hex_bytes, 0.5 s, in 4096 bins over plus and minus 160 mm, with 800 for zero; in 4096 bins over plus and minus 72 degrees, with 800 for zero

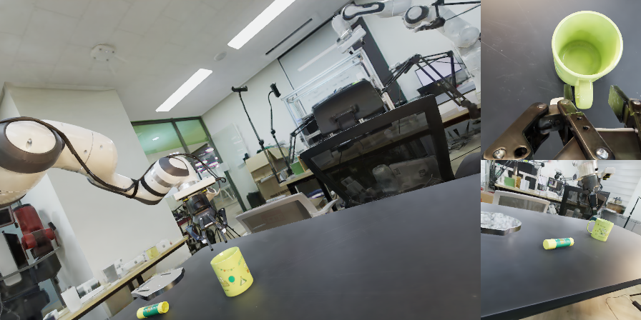R -157 162 739, 13 87 -48, -96 -1 -27, 44. Camera 261, 2 -5 100, 90 44 0

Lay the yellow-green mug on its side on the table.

72181E99C800800800810
